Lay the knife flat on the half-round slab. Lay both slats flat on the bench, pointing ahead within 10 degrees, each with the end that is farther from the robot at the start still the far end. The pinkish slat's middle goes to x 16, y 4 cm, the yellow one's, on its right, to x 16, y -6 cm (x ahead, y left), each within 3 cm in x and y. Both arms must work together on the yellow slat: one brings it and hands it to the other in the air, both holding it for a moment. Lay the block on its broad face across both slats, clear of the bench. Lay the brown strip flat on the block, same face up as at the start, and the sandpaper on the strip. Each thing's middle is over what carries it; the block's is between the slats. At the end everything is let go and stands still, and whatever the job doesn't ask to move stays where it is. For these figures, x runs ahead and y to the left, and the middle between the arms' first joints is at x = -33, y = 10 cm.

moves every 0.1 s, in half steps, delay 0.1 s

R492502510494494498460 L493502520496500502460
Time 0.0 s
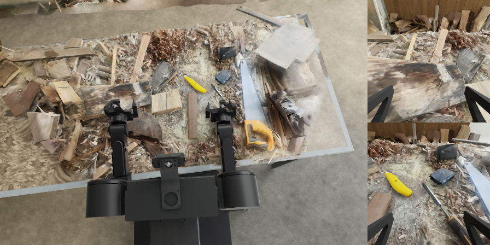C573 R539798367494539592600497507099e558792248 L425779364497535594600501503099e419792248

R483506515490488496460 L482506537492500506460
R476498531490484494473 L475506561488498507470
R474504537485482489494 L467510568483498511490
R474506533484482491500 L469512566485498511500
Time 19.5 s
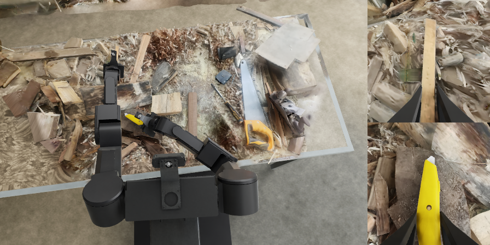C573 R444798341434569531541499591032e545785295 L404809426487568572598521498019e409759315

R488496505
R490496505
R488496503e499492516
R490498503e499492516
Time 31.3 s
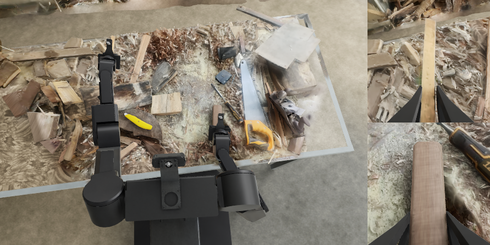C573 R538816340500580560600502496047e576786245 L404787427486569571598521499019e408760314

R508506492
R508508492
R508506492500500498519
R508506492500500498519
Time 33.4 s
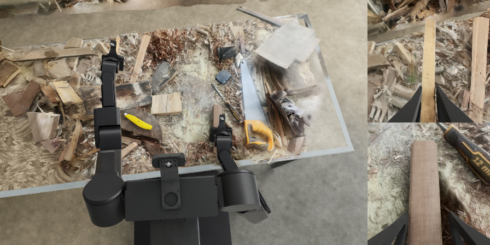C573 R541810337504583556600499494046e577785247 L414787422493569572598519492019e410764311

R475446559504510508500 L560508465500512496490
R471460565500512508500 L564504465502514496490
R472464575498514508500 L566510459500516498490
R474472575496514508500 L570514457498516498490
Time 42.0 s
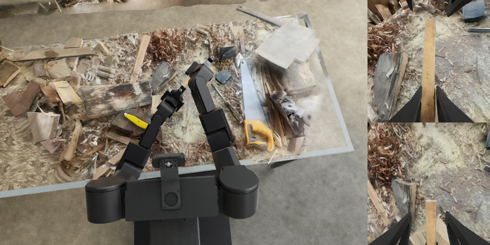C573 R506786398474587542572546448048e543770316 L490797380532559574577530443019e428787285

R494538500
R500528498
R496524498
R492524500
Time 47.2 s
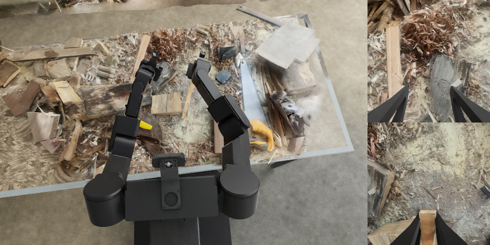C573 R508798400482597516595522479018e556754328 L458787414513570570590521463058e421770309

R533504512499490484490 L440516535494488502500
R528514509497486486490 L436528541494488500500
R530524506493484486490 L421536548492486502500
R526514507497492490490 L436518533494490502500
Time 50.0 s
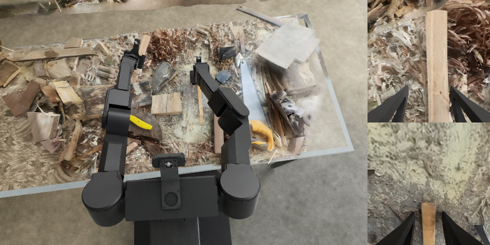C573 R516818401498600505600502505038e552744335 L434801434503575567595518475058e420746328

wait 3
R502482500 L504512496506502492500
R502462500 L508522494513502487500
R504440492506498504500 L501538484509500488500
R521426489512500507500 L495548478502500494500
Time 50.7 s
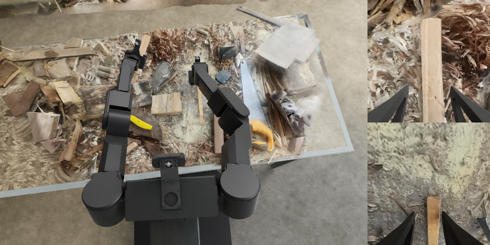C573 R515813400498600505600502504038e555744334 L438804434509570571595515473058e420748327

R520446491510498506500 L491526488
R517464471513498511500 L486518491
R523474447519502515500e595520451 L487522489
R526480451517500515500e588514454 L487522487
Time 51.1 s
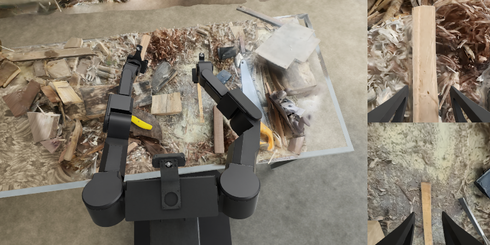C573 R518804397493599514600506503038e566744330 L438807433510569572595515472058e420751325

R536476452517500511500 L487522487
R525470449521502515500 L486514491
R511478444515498517500 L484510493
R526480455513502513500 L484512493
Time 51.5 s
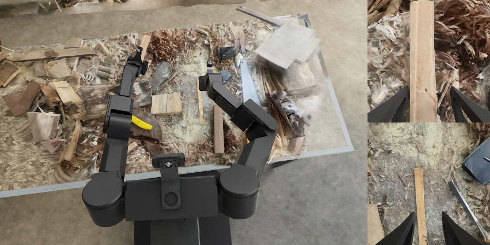C573 R525801386485595528599515503038e583749319 L439809432510569572595514472058e420752325

R522474467515502511500 L484512493
R518478465511500511500 L484512493
R518484469510502508500 L484510493
R515484479508502508500 L484510493
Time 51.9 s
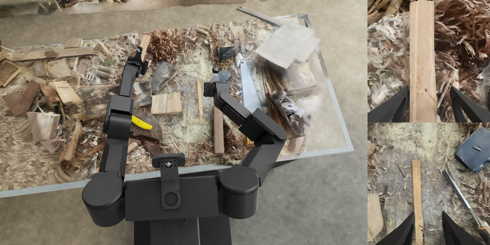C573 R528798382481591536598520503038e590751312 L439809432511569572595514472058e420752324

R515486483506502506500 L484510493
R517490485506502504500 L484510495
R515490485504502504500 L486508495
R517492485504502504500 L486510495
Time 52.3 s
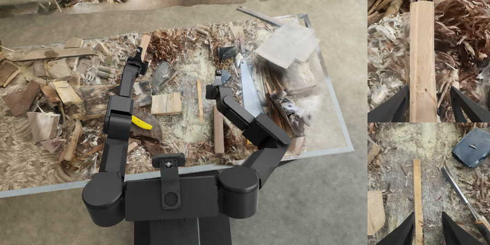C573 R530796378478589540597523503038e594752307 L439809432511568572595514472058e420752324

R515490487506502504500 L488508495
R517492485 L488508495
R510494491 L490508496
R508494496 L490508496
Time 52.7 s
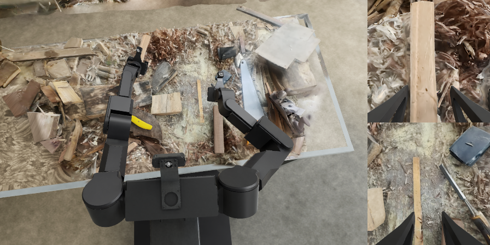C573 R531795376477587543597524504038e596753304 L438809432511568572595514472058e420752324

R508496498 L490508496
R508496498 L490508496
R508496498 L492508496
R508496498 L492508496
R508498498 L492508496
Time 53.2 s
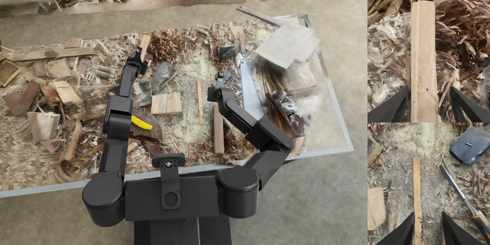C573 R531795376477587543597524503038e596753304 L438809432511568572595514472058e420752324

R506500498 L492508496
L494508496
L494508496
L494508496
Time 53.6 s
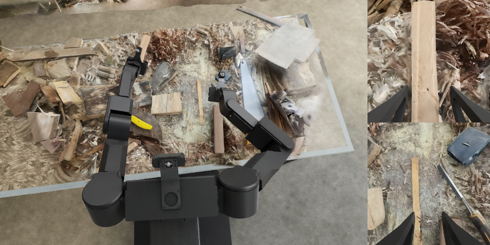C573 R532795376477587543597525503038e597753303 L438809432511568572595514472058e419752324

L494508496
R509496480510502506500 L494508496498498500484
R516492461517504513500 L494508496498498500484
R521498441517504513500 L502510494498500500475
R515492451517502513500 L510510495498502500484
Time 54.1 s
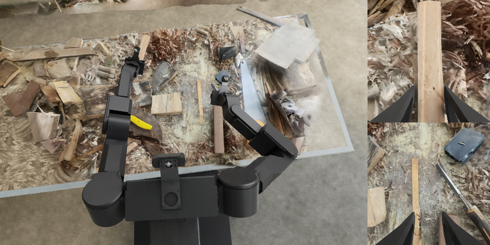C573 R536794370473581552595530502038e601755294 L435808432509568573596514475037e419752324

R508486462515500511500 L512510493498502500488
R509490474512502507500 L510510493498502500488
R505492478508500506500 L512510493498502500464
R503494482508500506500 L510510495498502500464
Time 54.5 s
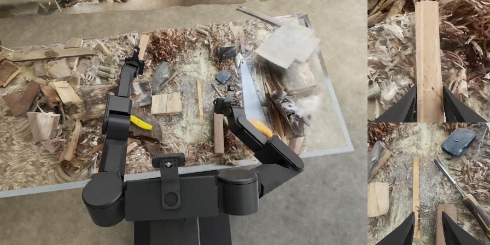C573 R537793364468574559593537504038e605757283 L435808432509568573596514475036e419752324

R507496484508502504500 L512510495498502500464
R505498484506502502500 L510510495
R505496486506500502500 L512510495
R505494488506500504500 L510510495
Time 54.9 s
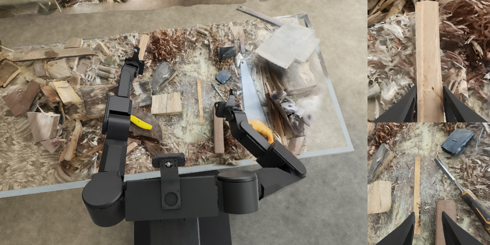C573 R538792361467571563592538505038e607758279 L435808432509568573596514475036e419752324

R507498486506502504500 L512510495
R502500492 L510510495
R500500496 L510510495
R500496502 L512510495
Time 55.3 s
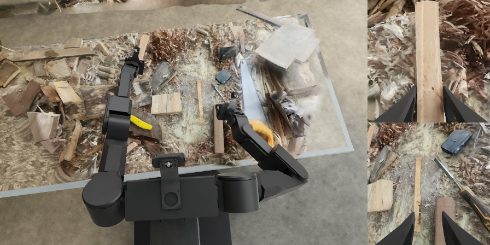C573 R539792359466568565591540505038e608758275 L435808432509568573596514475036e419752324

R500496502 L510510495
L512510495
L510510495
L510510495
L510510495
L510510495
L512502497502502498490
L512496499506502496490
L512486503510502497490
L512476505514502495490
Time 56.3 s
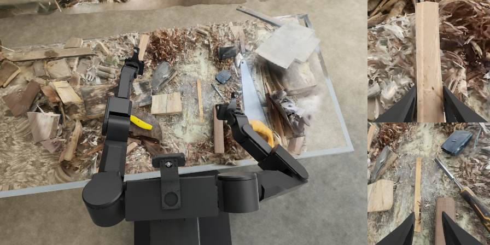C573 R539792359466568565591540506038e608758275 L435808431510566574596514475036e418754322

L514464507518502495490
L513452513520502495490
L515448517516502495490
L515442521512502497490
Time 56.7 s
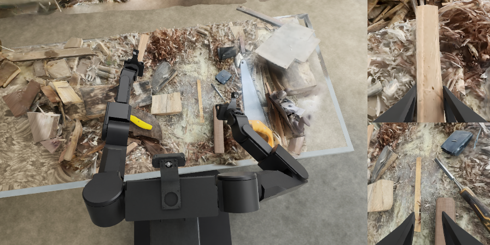C573 R539792359466568565591540506038e608758275 L435807430512561579596513476036e417758319

L514428531508502498490
L514414539506502498490
L512402545504502500490
L516392547506502500490
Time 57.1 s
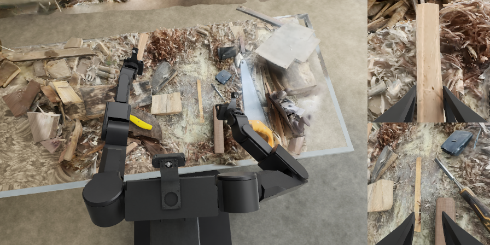C573 R539792359466568565591540506038e608758275 L435802432511564576596513476036e416757319

L520392539502502500490
L526390533500504502490
L528398535508504500490
L528410537516504497490
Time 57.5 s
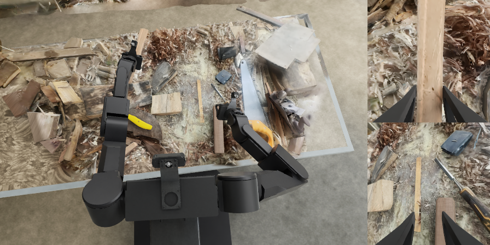C573 R539792359466568565591540506038e608758275 L434796432508570570596513475036e416754322

L529432529514504497490
L527446523512504497490
L527448523512504499490
L525448521510504499490
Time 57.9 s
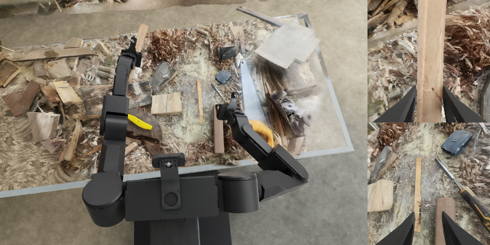C573 R539792359466568565591540506038e608758275 L435792434509569572596513476036e416752323

L521454519508504498490
L519468513506502498490
L518488505
L514502499
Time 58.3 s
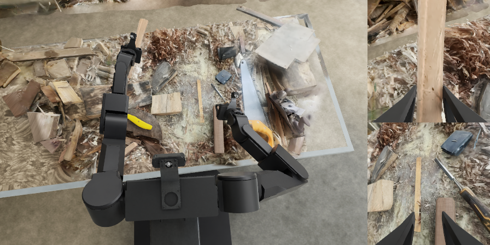C573 R539792359466568565591540506038e608758275 L436786436510566575596514475036e416751324

L504504498
hold
hold
L508502490
L521504481496500498490
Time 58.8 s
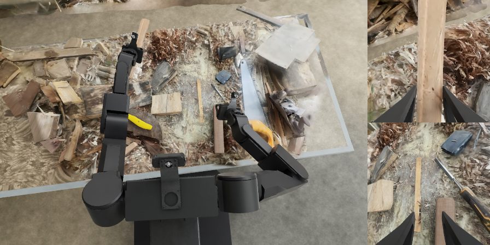C573 R539792359466568565591540506038e608758275 L437786436510566574596514475036e418753323

L544506464492498498490
L558508453490498497490
L558500465
L552494467498500498490
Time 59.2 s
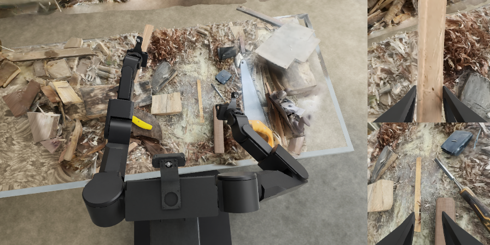C573 R539792359466568565591540506038e608758275 L446788428511571570596511475036e421759319

L546498458492496498490
L562496453494498498490
L550502466
L548500466496502498490
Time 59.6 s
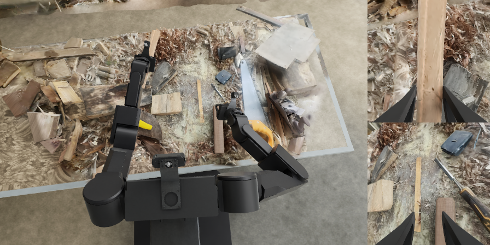C573 R539792359466568565591540506038e608758275 L454788421510574566597508477036e425765315

L544502458490498499490
L563500451492498500490
L554502465
L552504465496502498490e509512488
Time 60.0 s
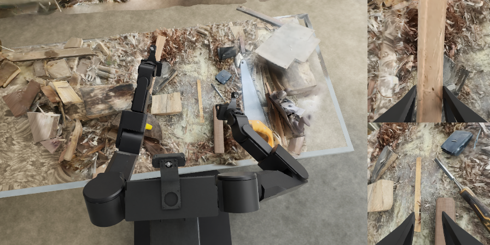C573 R539792359466568565591540506038e608758275 L462788413509578562598504480036e431769312

L546508456490498499490e506510490
L555510449492502504490
L538510464
L550510460496502502490
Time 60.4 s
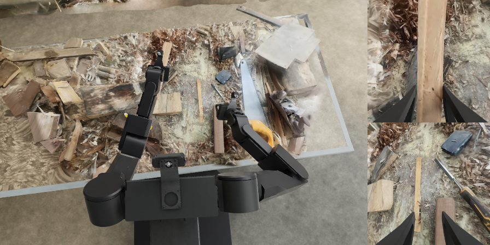C573 R539792359466568565591540506038e608758275 L472790405510582557598501481036e434772309

L550510454496496504490
L565514445498496502490e519516483
L554514457e504506492
L542512462500502506490
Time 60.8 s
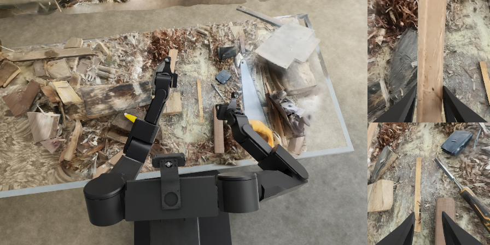C573 R539792359466568565591540506038e608758275 L480792397507583555599501485036e439775306

L536516456500494506490
L555526443500496504490
L558520453498502502490e515508489
L550516456500498502490e508502496
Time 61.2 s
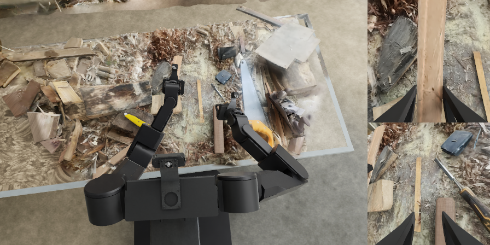C573 R539792359466568565591540506038e608758275 L487796389503584554599503490036e442777302

L538510462503496510490
Re500500500 L525512471502500506490e504502498
L540522460498500502490
L525512471502498506490
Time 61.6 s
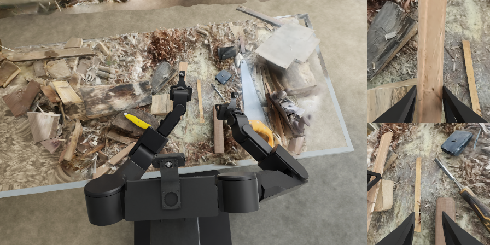C573 R539792359466568565591540506038e608758275 L493798382499584555600506494036e445778301

L540526458498496504490
Re500500500 L530518469e506494506
Re500500500 L525518479496504502490e487486521
L513518483501500512490
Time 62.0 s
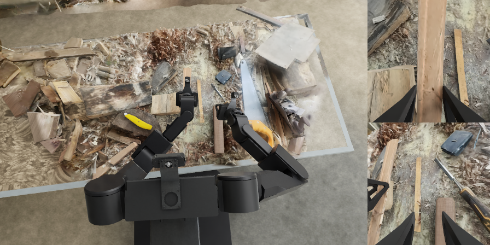C573 R539792359466568565591540506038e608758275 L501800375498585553600504496036e448778300

Re500500500 L492518494501494510490e493492512
L513534473498496508490
L511526479499498510490
Re500500500 L507520486498500506490e497492512
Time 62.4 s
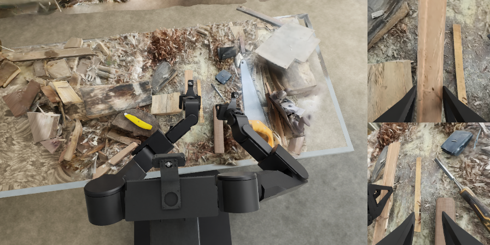C573 R539792359466568565591540506038e608758275 L502802373493584555600508501036e448777302

L507534486496496508490e503490512
Re500500500 L496524500499498512490e499488518
L490532501497494510490
Re500500500 L496518502502498508490e499488516
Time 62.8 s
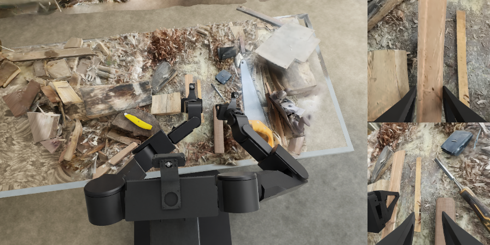C573 R539792359466568565591540506038e608758275 L503807371490585552599510504036e449776303

L498526496498496508490
Re500500500 L496512504502500508490e499486518
L494518504500498508490
L494510506502500508490
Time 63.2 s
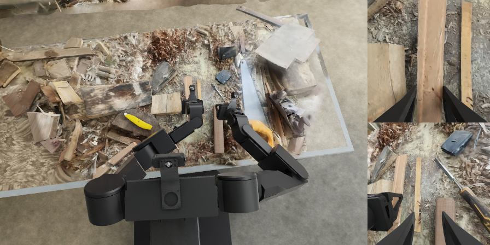C573 R539792359466568565591540506038e608758275 L504811370487586550599511506036e450774305

L490510503502498506490
L498504502
hold
L498504500
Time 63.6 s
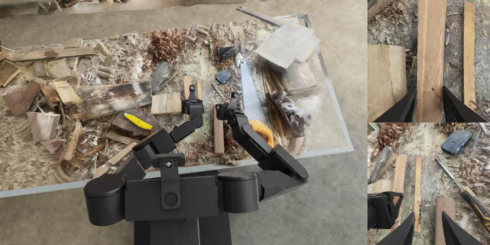C573 R539792359466568565591540506038e608758275 L503811370485585550599513507036e450774306

L498504500
hold
hold
hold
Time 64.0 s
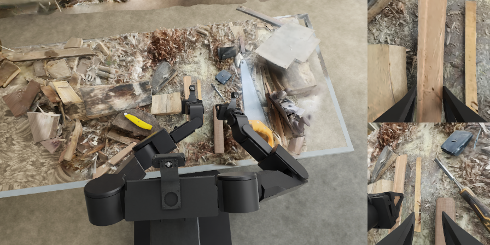C573 R539792359466568565591540506038e608758275 L502812370484585550599514507036e450774306

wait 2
L500508500500502500490
L500514502500504500490
L498520500
L494520500496502500490
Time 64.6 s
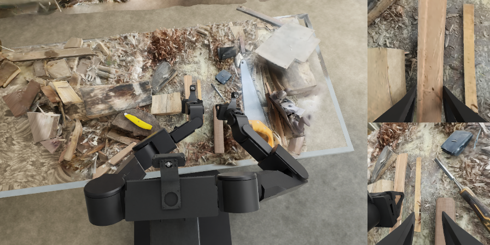C573 R539792359466568565591540506038e608758275 L503812372485584553599514505036e450774306

L496524498496504500490e490496507
L494522498e488496509
L486510505
L479506511
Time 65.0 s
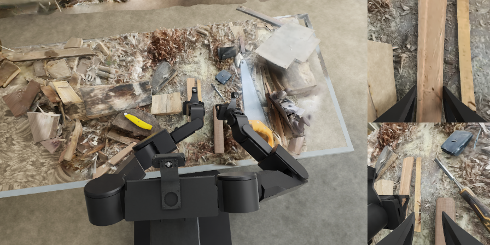C573 R539792359466568565591540506038e608758275 L505816370488585551599513502036e451774306

L482508507
L482508505498500502514
L482508505498500502507e486496507
L480508505500498502506
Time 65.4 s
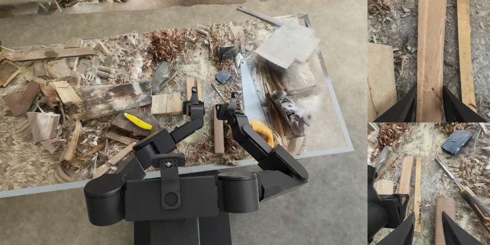C573 R539792359466568565591540506038e608758275 L506816370489585551599513501042e450773306

L478504509
L476506507
L482504505
L490502503
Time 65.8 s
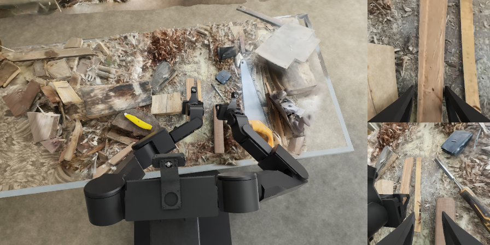C573 R539792359466568565591540506038e608758275 L504817371487585552599514502042e450773307

L494502502
L496502502
L496502500
L496502500
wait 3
L500478498
L504454498
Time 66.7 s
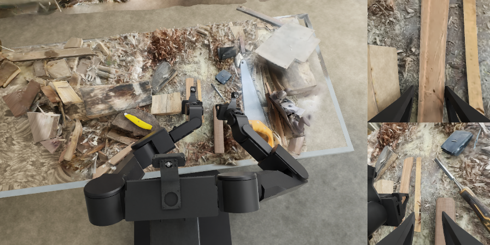C573 R539792359466568565591540506038e608758275 L503817371486585551599514502042e449773307

R494502498 L514428503
R486502497 L528410503506504496500
R478502497 L532408500506506494500e498454548
R478500497 L524438501504504496500e498462538
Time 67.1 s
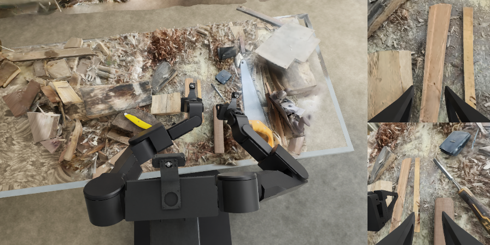C573 R540792359468569565592539504038e608758275 L503804370485586549599515504042e446768313

R460498494 L510450506502516494522
R446498493 L500456500497524490522
R421500488500496504500 L488462501495530484512
R415500486500494504500 L490466507495534480500e425482514
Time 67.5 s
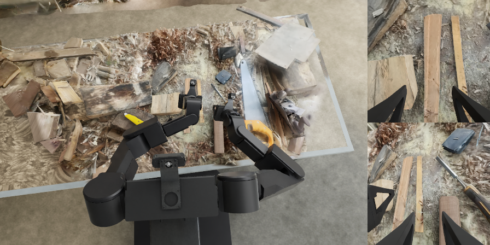C573 R535793358469569566592538503038e605761277 L502799370494588548599512491063e439764317

R411500483502494504500 L486468509495532480500e425478512
R415500484 L481464515501534484500
R409500481500496504500 L488474505495534482500
R411498483 L484476507493532482500
